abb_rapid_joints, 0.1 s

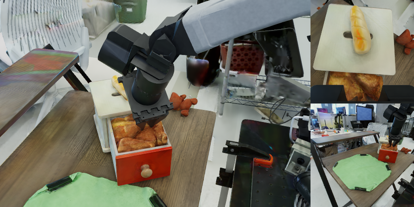R joints 0 118 91 -38 28 43, 459 -50 102, 37 -47 -81, -76 -65 3, 14. Camera 266 450 531, 27 -78 -57, -95 -33 0
MoveAbsJ [0.4,118.4,90.8,-38.1,28.0,42.8], vmax, fine, tool0;
g_MoveTo 13.6;

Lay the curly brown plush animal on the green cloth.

MoveAbsJ [1.1,113.5,97.4,-47.8,28.3,43.5], vmax, fine, tool0;
g_MoveTo 0.0;
